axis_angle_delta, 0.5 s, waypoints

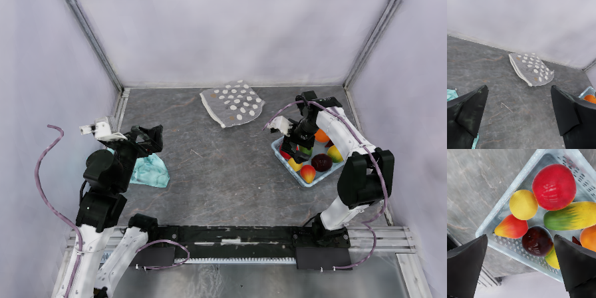R 289 -244 147, 3 23 -97, 95 -32 -4, 89. L 233 260 369, 100 -10 -2, -8 -92 38, 89. Camera -165 16 950, 50 2 -87, 0 -100 -3

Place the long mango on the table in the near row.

right position: 3.9 -2.3 -0.2; rotation: 0.20 -0.04 -0.98 32.9
left position: 0.0 0.0 0.0
